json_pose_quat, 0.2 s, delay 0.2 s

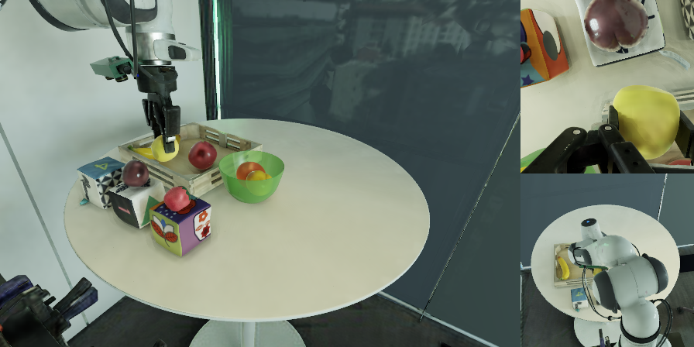R 513 72 134, -8 -8 -99, 27 96 -10, 50. Camera 156 -412 387, 73 48 -49, 56 -83 3
{"arm": {"position": [0.513, 0.072, 0.134], "rotation": [0.033, -0.139, -0.989, 0.047], "gripper": 0.050}}

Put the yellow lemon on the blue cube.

{"arm": {"position": [0.470, 0.126, 0.139], "rotation": [0.112, -0.064, -0.991, 0.042], "gripper": 0.010}}
